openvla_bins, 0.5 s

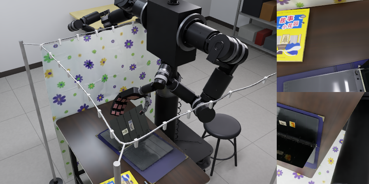R -249 -314 2292, 0 81 59, 97 15 -20, 117, tips -37 85 167, 69 210 227, 65 238 202, 64 257 169. L -20 137 1781, 31 59 75, 92 -38 -9, 117, tips -32 -93 163, 62 -218 210, 48 -243 186, 44 -261 153. Camera 1386, 0 -83 -56

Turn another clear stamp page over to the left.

128 128 128 128 128 128 255 128 128 128 128 128 128 128 128 128 128 128 128 137 130 106 128 140 125 244 128 128 128 129 129 127 128 128 128 128 128 128
